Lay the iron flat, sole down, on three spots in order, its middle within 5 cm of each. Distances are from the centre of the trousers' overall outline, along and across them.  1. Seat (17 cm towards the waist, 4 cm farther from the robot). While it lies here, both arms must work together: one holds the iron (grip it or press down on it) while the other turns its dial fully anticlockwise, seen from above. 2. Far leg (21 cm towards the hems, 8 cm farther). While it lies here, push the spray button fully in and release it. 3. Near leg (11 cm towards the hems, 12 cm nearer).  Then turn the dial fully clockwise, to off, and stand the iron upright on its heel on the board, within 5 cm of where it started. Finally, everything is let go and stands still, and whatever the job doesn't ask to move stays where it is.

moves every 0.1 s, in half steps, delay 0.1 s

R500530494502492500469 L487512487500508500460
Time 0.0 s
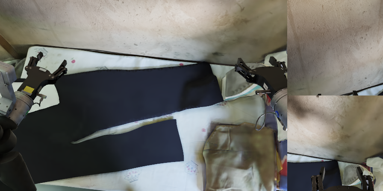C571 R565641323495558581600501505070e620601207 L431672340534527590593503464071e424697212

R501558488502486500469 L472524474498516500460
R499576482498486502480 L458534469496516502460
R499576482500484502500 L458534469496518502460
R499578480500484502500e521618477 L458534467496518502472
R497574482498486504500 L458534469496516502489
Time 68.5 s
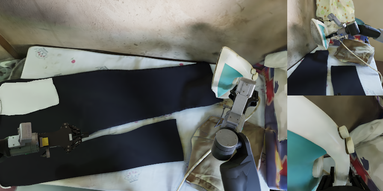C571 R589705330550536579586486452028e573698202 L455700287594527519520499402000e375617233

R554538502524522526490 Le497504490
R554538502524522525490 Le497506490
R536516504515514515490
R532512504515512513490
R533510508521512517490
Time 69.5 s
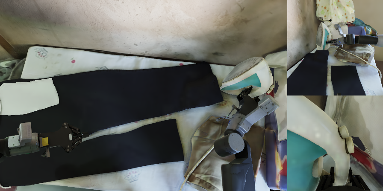C571 R600723331553533578574527438028e566700199 L455700287594527519520499402000e375618232

R514500505506506506490e511498507
R512498505506504504490e512498507
R512498505506504500490
R512502503504504502490
R510504503
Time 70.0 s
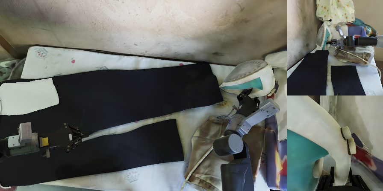C571 R600725332553531579572532438027e566700199 L455700287594527519520499402000e375618232

R510502501
R508502499
R508502499
R508502499
R508502499
R508502499
R508502499
R508502499
R508502499500504502514
R508502499500504502507
R508502499498504500505
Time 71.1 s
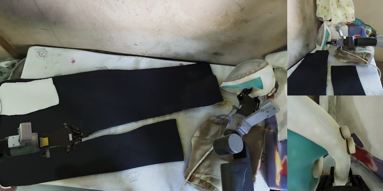C571 R601726332553531579571534438035e566700200 L455700287594527519520499402000e375618232

R506500500
R506498500
R506498498
R502496494
R497494490
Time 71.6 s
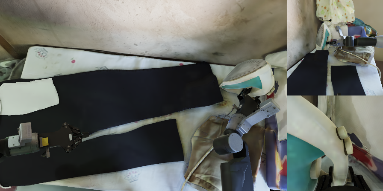C571 R601726332554532578571533437034e565700199 L455700287594527519520499402000e375618232

R491492483502500500506
R484490477502500500506
R476486468
R469482460e505494462
R463476452500498500531e509490453
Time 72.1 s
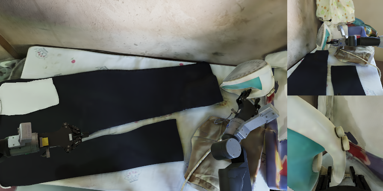C571 R597723325555532577570533437039e564699194 L455700287594527519520499402000e375618232

R461470450500498500531
R465472456500498500520
R467448456
R465420454
R476440474
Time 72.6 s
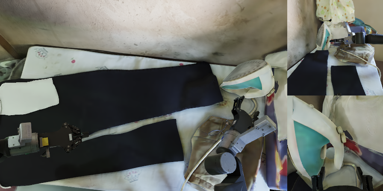C571 R589711314555532577570532437069e565697185 L455700287594527519520499402000e375618232

R489478491e510496493
Re512498499
R498494500
R498494502
R498496502
